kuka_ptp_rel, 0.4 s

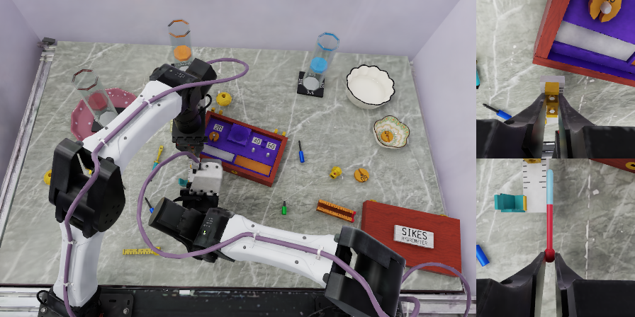R joints 69 111 76 -29 39 62, 232 72 64, 71 10 -70, 1 -99 -13, 9. L joints -28 128 112 -71 2 -28, 363 90 77, 5 -6 -100, 1 -100 6, 13. Camera 11 12 851, 40 -4 -92, 1 -100 5

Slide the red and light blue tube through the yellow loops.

R: PTP_REL {A1 0.62, A2 1.86, A3 3.57, A4 -4.14, A5 0.44, A6 0.71}
R: GRIP(0.0)
L: PTP_REL {A1 0.03, A2 -0.11, A3 -0.19, A4 0.07, A5 0.00, A6 0.04}
L: GRIP(0.0)
